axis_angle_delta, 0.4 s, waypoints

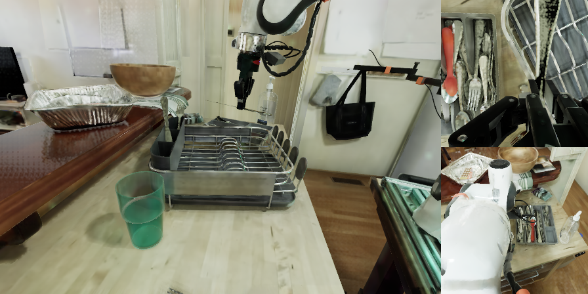R 613 -55 204, 7 -1 -100, 3 100 -1, 12. Camera 397 638 374, 35 -84 -42, -92 -40 4

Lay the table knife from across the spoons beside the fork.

position: -6.2 15.8 0.4; rotation: -0.02 0.14 0.99 5.9; gripper: 0.0
